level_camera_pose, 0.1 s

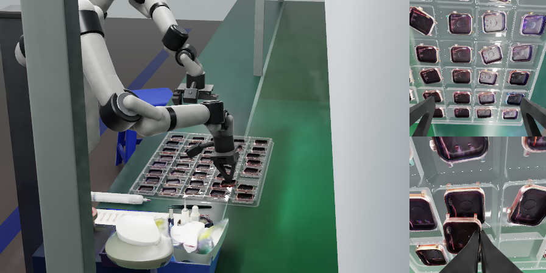R 69 799 1757, 14 99 -2, 25 -1 97, 2. L -28 675 1951, -1 100 1, -99 -1 15, 89. Camera 830, 0 36 93, 100 0 0
R517700689514599498525499597002 L493669738499600501401499515089

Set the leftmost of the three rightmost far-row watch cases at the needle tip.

R516695689513599498525499597001
